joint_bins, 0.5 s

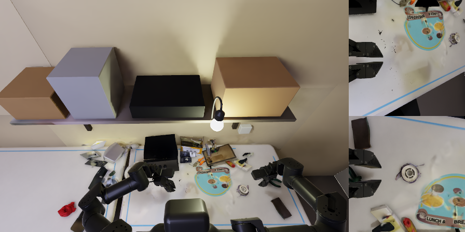R joints -13 -105 38 -99 -10 -8 62, 349 -536 116, 1 0 -100, 98 18 1, 30. L joints -53 51 -63 -126 13 50 -66, 329 39 112, -13 -49 -86, -97 26 0, 11. Camera -59 29 1256, 67 -2 -75, -4 -100 -1

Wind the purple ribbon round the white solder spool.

done
